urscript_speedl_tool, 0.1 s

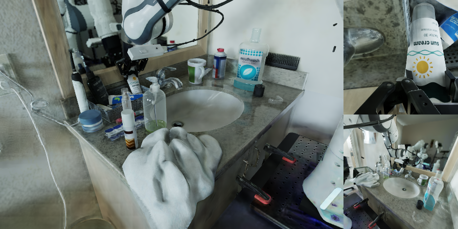R -180 303 836, -20 96 21, -78 -3 -62, 42. Camera 392, -1 50 86, 100 2 0

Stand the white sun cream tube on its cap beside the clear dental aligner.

speedl(in_tool([-0.015, -0.003, -0.115, -0.04, -0.27, 0.01]), a=5)
rq_move(250)
